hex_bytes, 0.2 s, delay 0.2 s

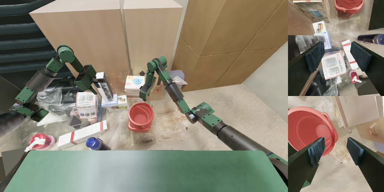R 13 580 447, -8 99 8, 46 -3 89, 47. L -332 507 456, 15 99 0, -2 1 -100, 54. Base. Camera 972, 0 79 62, 100 1 0

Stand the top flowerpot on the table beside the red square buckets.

78D7C198E80280280A77180080080080080080060C800800800
